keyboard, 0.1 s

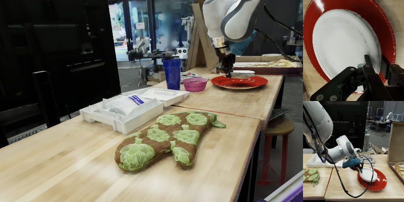R 339 192 867, 35 87 33, -65 48 -59, 20. Camera 270, -3 32 95, 100 8 0

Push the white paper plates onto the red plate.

> d3 f7 w4 e1 x20
